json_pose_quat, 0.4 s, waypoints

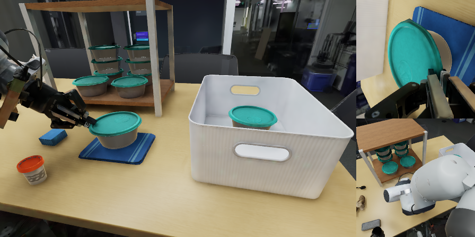R 408 179 81, 53 -58 -62, -42 46 -78, 13. Camera 174 -316 338, 71 54 -46, 59 -80 -2
{"arm": {"position": [0.408, 0.179, 0.081], "rotation": [0.157, -0.324, 0.840, -0.406], "gripper": 0.013}}

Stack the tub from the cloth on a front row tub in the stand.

{"arm": {"position": [0.396, 0.315, 0.188], "rotation": [0.219, -0.456, 0.777, -0.374], "gripper": 0.000}}
